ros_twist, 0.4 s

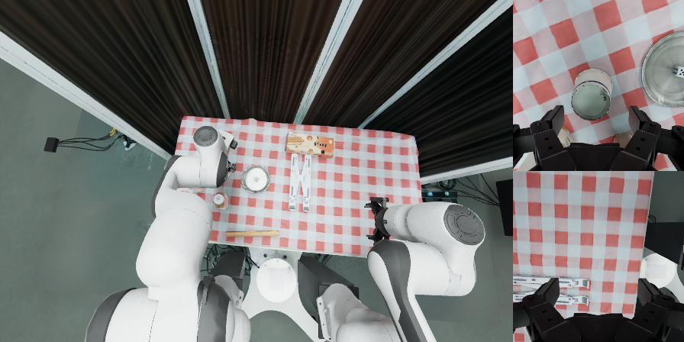R 337 -238 307, 1 0 -100, -100 -4 -1, 85. L 531 287 127, -1 1 -100, -40 -92 0, 70. Camera 317 132 1025, 22 1 -98, 7 -100 1

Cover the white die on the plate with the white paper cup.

right_twist: {linear: {x: 0.000, y: 0.000, z: 0.000}, angular: {x: 0.00, y: 0.00, z: 0.00}}
right_gripper: {position: 0.085}
left_twist: {linear: {x: 0.000, y: 0.008, z: -0.003}, angular: {x: 0.00, y: 0.00, z: 0.00}}
left_gripper: {position: 0.071}
